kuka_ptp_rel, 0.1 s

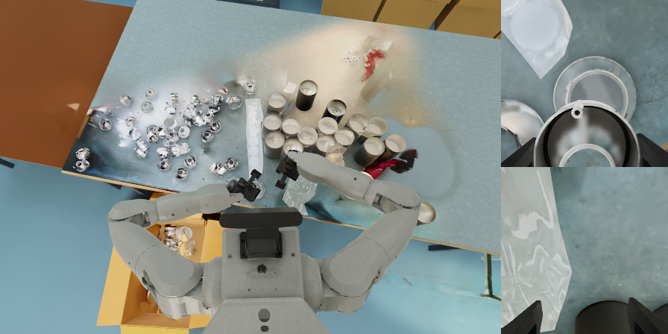R joints -53 -49 84 104 31 2 75, 466 -159 90, -1 -1 -100, 50 86 -2, 60. L joints 44 46 -88 -117 92 39 -49, 400 25 87, 31 -27 -91, -62 -78 2, 66. Camera 57 16 1399, 33 0 -94, -3 -100 -2

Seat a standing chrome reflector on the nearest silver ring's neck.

R: GRIP(59.6)
L: PTP_REL {A1 -0.09, A2 -0.67, A3 -0.03, A4 0.46, A5 0.18, A6 0.02, A7 -0.40}
L: GRIP(60.0)
